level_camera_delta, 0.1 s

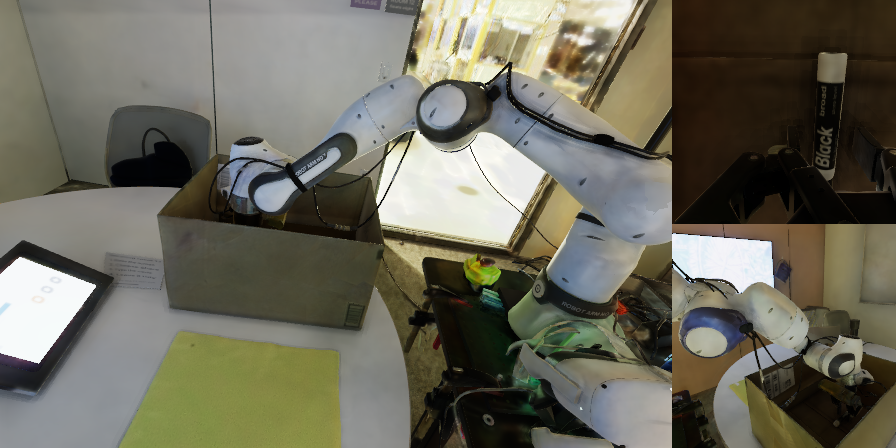R -163 599 747, 0 100 0, -2 0 -100, 44. Camera 628, 8 52 85, 99 -15 0

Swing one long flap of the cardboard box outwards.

R500463503505497501507
